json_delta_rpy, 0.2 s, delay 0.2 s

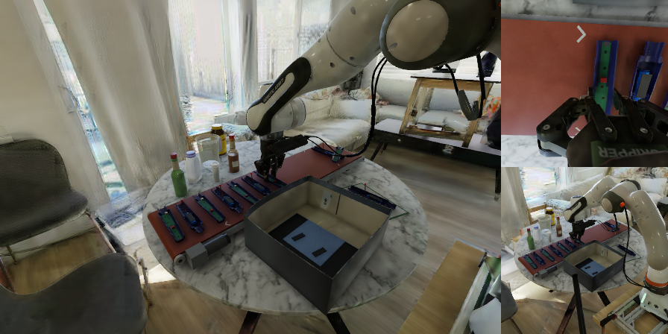R 682 3 64, 0 0 -100, -3 100 0, 35. Camera 118 510 510, 71 -53 -46, -60 -80 -3

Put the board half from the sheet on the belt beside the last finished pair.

{"arm": {"position": {"x": -0.3, "y": 0.3, "z": -0.3}, "grip": 0.00}}
